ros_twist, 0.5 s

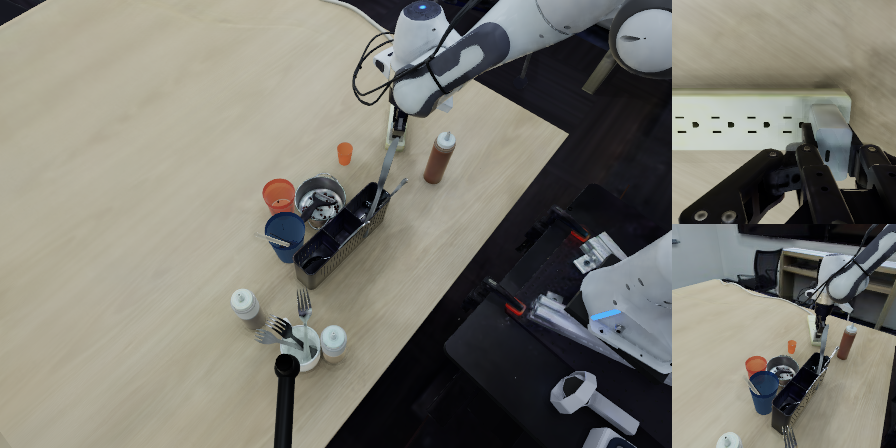R 610 -9 56, 0 0 -100, -61 79 0, 23. Camera 211 593 921, 32 -32 -89, -69 -72 0

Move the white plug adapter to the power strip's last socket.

twist: {linear: {x: 0.001, y: 0.000, z: 0.002}, angular: {x: 0.00, y: 0.00, z: 0.00}}
gripper: {position: 0.037}
